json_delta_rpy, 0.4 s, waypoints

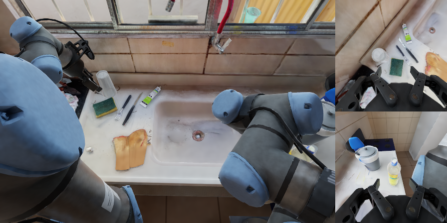R 259 -346 305, -7 -76 -64, -100 8 0, 88. L 548 325 260, 21 -27 -94, -80 -60 0, 87. Camera 44 16 846, 53 1 -85, 2 -100 0

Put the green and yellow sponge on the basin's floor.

{"right": {"position": {"x": -0.1, "y": 0.2, "z": 0.0}, "rotation": {"roll": 0.0, "pitch": -0.1, "yaw": 0.0}}, "left": {"position": {"x": -23.4, "y": 0.7, "z": -86.8}, "rotation": {"roll": -0.3, "pitch": 0.2, "yaw": -9.0}, "grip": 1.00}}
